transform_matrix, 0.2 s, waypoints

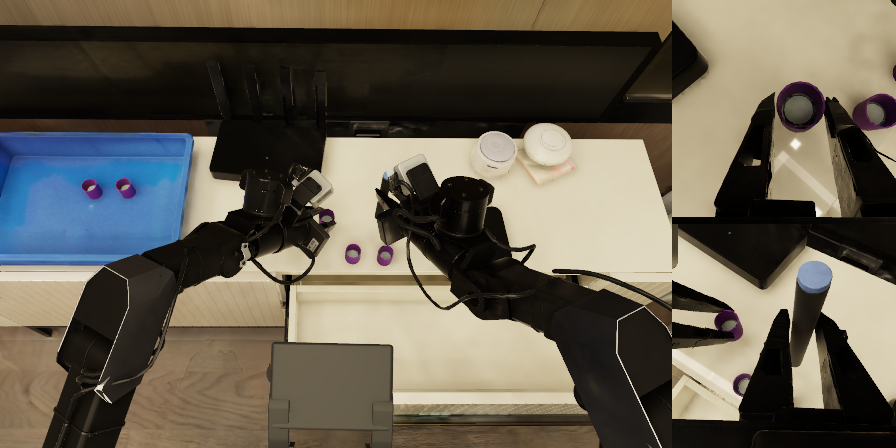R 543 -79 172, 77 45 -45, 51 -86 0, 14. L 545 17 71, 53 -55 -64, -72 -69 0, 26. Camera 150 1 854, 44 0 -90, 3 -100 2
right matrix: 0.387 0.508 0.769 0.543 0.229 -0.861 0.454 -0.079 0.893 0.001 -0.450 0.172; gripper: 0.014
left matrix: 0.447 -0.720 0.531 0.545 -0.461 -0.694 -0.553 0.017 0.767 0.003 -0.642 0.071; gripper: 0.026

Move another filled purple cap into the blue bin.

right matrix: 0.388 0.508 0.769 0.543 0.229 -0.861 0.453 -0.079 0.893 0.001 -0.450 0.172; gripper: 0.000
left matrix: 0.487 -0.667 0.564 0.548 -0.433 -0.745 -0.507 0.048 0.759 0.002 -0.651 0.094; gripper: 0.020
